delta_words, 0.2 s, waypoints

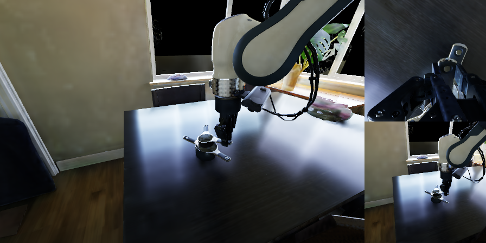R 151 283 414, 11 99 1, -59 7 -81, 25. Camera 382, 0 45 89, 100 0 0

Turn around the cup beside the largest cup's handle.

R left 16 up 9 near 16 tipnear 1 cw 17 close 25
